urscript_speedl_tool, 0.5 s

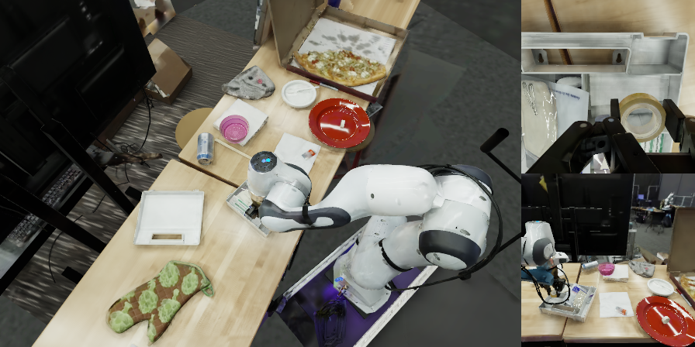R 3 1089 428, -1 100 0, -66 -1 -75, 44. Camera 1169, 0 89 46, 100 0 0

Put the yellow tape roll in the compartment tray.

speedl(in_tool([0.000, -0.001, 0.051, 0.00, 0.00, 0.01]), a=5)
rq_move(93)
